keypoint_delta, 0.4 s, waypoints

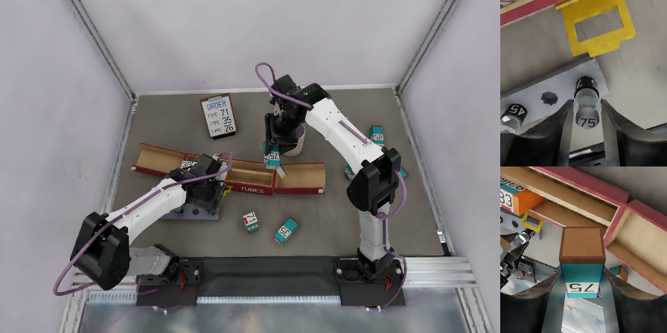R 35 768 484, -37 92 12, 93 35 12, 35. L -171 897 357, 15 95 27, 89 0 -46, 30. Camera 965, -4 87 49, 100 5 0

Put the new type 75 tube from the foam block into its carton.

R501510494504501466475490415 L528439474491481557505479536
